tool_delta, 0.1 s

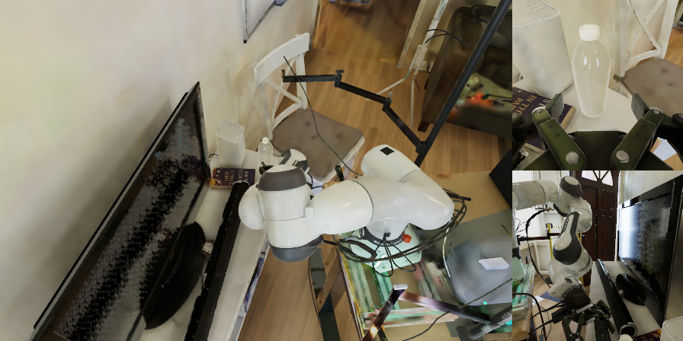R 70 1094 912, -29 40 87, 95 0 31, 89. Camera 1223, 0 79 62, 100 0 0

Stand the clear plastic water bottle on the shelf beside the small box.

R508492498502500499500
